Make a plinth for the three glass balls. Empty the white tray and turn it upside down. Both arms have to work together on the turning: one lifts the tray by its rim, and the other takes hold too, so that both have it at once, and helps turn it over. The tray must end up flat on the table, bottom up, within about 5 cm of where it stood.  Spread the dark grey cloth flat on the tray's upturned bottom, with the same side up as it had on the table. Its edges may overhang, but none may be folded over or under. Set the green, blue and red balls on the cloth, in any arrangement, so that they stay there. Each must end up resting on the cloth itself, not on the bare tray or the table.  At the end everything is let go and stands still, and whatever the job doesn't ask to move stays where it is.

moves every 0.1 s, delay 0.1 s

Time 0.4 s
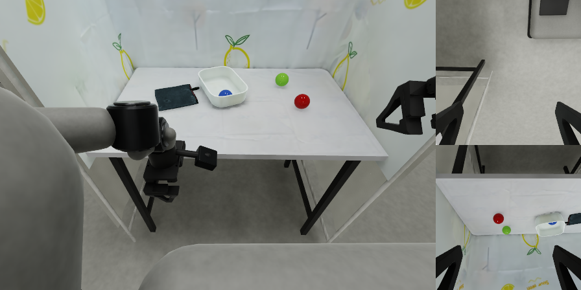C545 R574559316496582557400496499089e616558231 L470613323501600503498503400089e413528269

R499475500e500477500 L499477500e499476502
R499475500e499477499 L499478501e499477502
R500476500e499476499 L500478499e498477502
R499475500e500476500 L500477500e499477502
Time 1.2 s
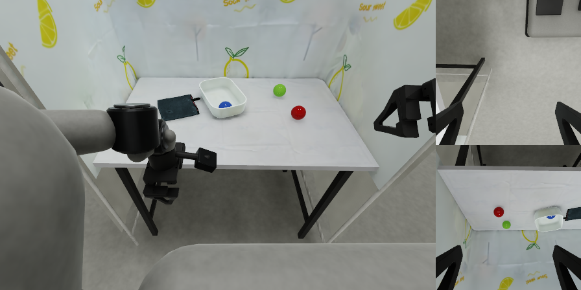C546 R577557316496583555400497498089e620554232 L474610322501600501499501400089e417524268

R500474500e499477499 L500477501e499478502
R500476500e499476499 L500477500e499477502
R500480501e500480500 L500481500e499480502
R501488501e499488499 L500488501e499488502
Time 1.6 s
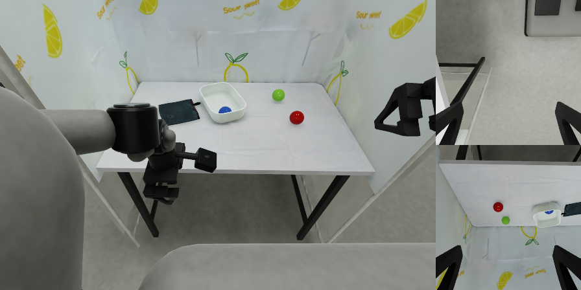C546 R578558318496583556400497499089e621556234 L475611324501600502499502400089e418526270

R500492500e499492499 L500494499e498494502
R500494500e499497499 L499497500e499497502
R500496500e500499500 Le499498502
R500496500e500499500 L500498501e499498502
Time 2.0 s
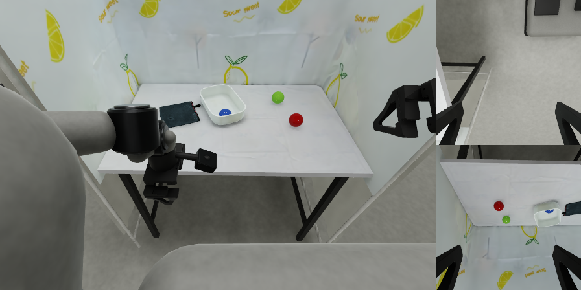C546 R575560317496583556400497498089e618556233 L472613322501600501499501400089e414527269

R500496500 L500498500
R499497500
R500497500
R500498500
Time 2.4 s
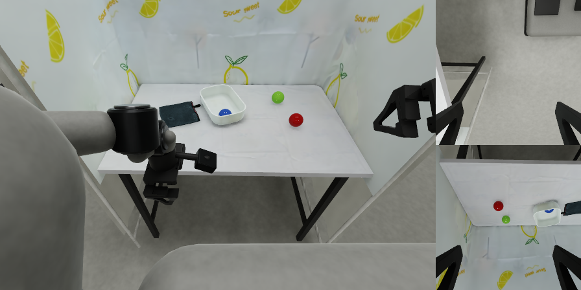C546 R575560317496583556400496498089e618556233 L472613322501600501499501400089e414527269

hold
B505501498
B510501495
B515502494
B518503494
B519503493
B519504493
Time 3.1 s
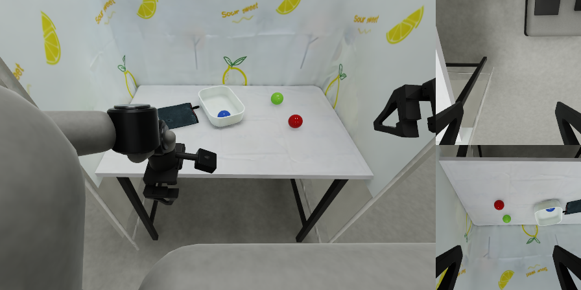C546 R573558320496583556400496498089e617555235 L470611325501600501499501400089e413525271

B519504493
B519504493
B519504493
B519504493
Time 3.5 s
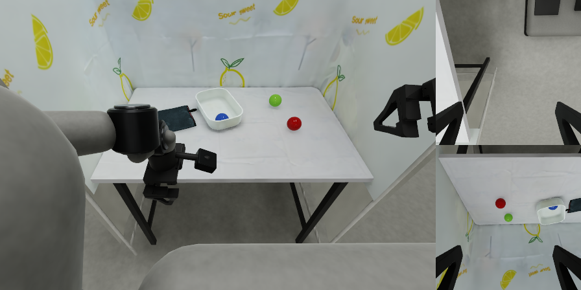C546 R577560319496583556400496498089e620557235 L474613324501600501499501400089e417528271

B519504493
B519504493
B519504493
B519504494
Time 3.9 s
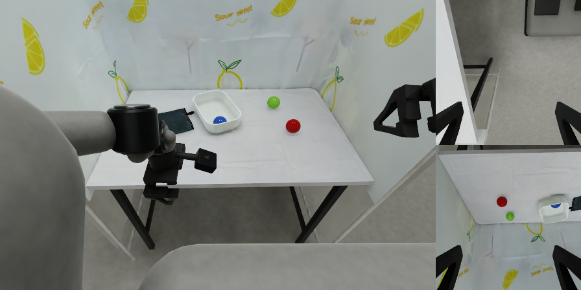C546 R573560315496583556400496498089e616557231 L470613321501600501499501400089e413527267

B519504494
B519504493
B519504493
B519504493
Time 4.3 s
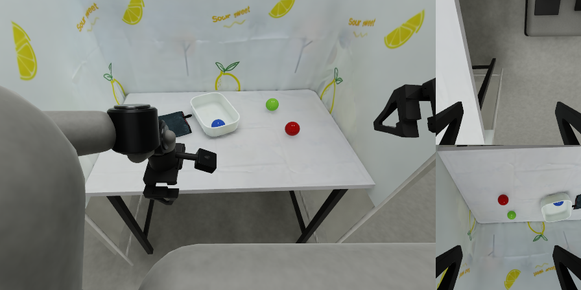C546 R573560316496583556400496499089e615557231 L470613323501600501498501400089e412528270

B519504493
B519504493
B519504493
B519504493
